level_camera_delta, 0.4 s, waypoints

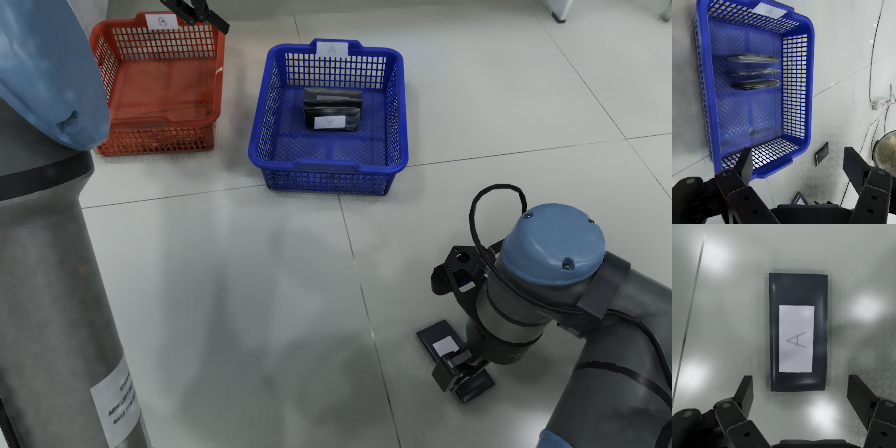R 199 663 248, 0 100 0, 87 0 49, 79. L -134 427 717, 71 71 -3, 70 -71 -3, 78. Camera 703, 1 80 60, 100 -2 0

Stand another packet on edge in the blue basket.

R501525500500500500499 L499499500500500500499
